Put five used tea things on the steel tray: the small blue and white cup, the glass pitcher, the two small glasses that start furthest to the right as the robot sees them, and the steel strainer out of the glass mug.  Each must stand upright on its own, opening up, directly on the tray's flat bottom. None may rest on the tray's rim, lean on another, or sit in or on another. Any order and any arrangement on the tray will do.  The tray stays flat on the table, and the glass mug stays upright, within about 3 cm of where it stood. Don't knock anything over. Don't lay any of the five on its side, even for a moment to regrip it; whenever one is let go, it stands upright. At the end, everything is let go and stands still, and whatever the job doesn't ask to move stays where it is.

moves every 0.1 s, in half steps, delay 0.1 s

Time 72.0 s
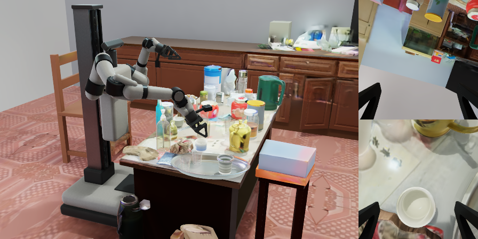C520 R532675670551584517533500406088e431607646 L502599775588536469520531593089e433646838

R503508503
R506518504
R506540506
R506554500501500497500
R501556497
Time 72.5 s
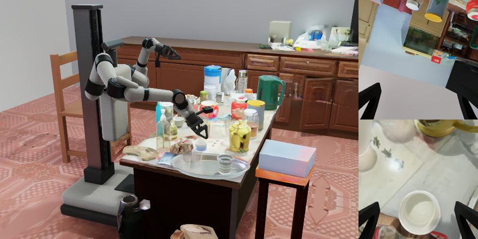C520 R533679672552584519533500406088e432610646 L502599775588536469520531593089e433646838

R495554498
R500536500
R500526500
R500514500498500501494
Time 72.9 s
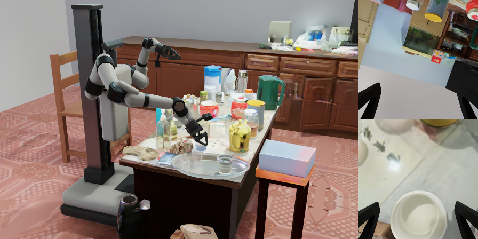C520 R533687672552583519533501406088e433614646 L502599775588536469520531593089e433646838

R499510498498500501494
R499506498498500501488
R499506496498500501488
R499506496498500501488
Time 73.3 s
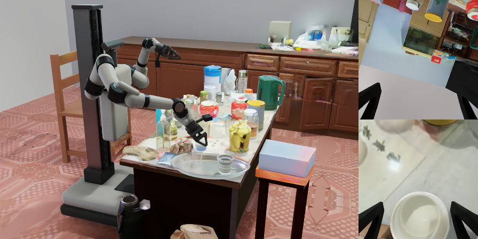C520 R533688672552583519533501406075e433615646 L502599775588536469520531593089e433646838

R499506496498500501488
R501502496500500500488
R501502497500500500488
R500502500500500500488
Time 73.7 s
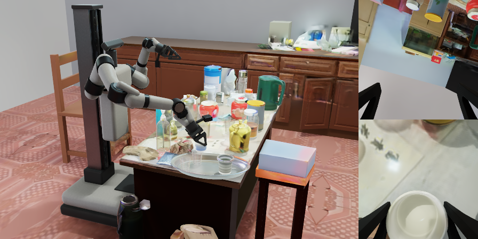C520 R533688671552583518533500405061e433615646 L502599775588536469520531593089e433646838

R500500500500500500494
R498502501501500502494
R498502501501500502494
R500502500500500500504
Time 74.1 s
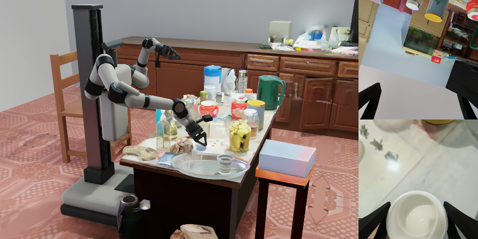C520 R533688671552583518533500405061e433615646 L502599775588536469520531593089e433646838

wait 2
R498488501
R498478501
R504456492
R510436488
R527426458501512497500
R542424429501526497500
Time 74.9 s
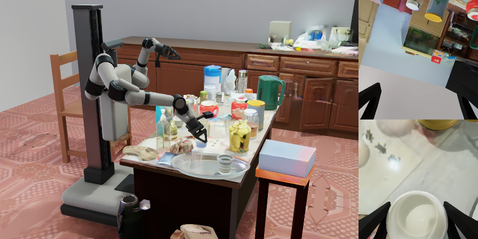C520 R534682670551584518532501405061e434612647 L502599775588536469520531593089e433646838

R549442406499540498500
R547458402497548499500
R538480410500550500500
R528494402502552499500
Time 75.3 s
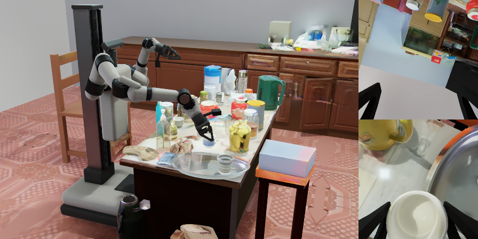C520 R542673649554584501502499400061e438610649 L502599775588536469520531593089e433646838

R515514414502542499500
R506528430500530500500e528502524
R506528464500516500500e521498522
R510516486501508497500
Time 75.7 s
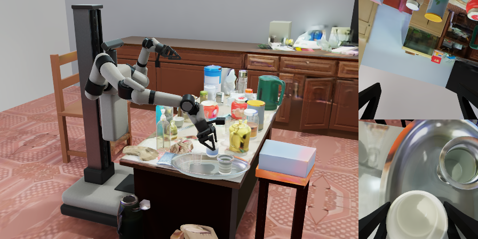C520 R543678631551585485475499403061e443612653 L502599775588536469520531593089e433646838

R517496505502500495500
R511492507
R506492500
R504490501
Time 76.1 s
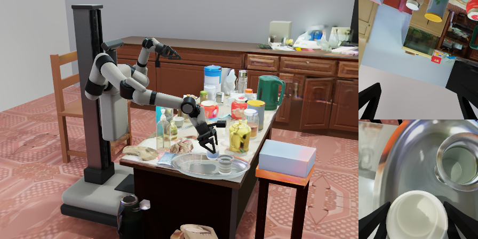C520 R544680631551585485474499404061e445612655 L502599775588536469520531593089e433646838

R504490501
R506490500
R504492501
R503496501
hold
